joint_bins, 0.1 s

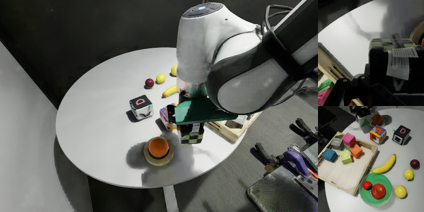R joints 38 16 1 -132 -2 149 65, 413 331 122, 1 -1 -100, 40 92 0, 76. Camera 164 528 547, 65 -25 -72, -44 -89 -9

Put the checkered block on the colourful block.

123 135 128 143 129 120 108 103
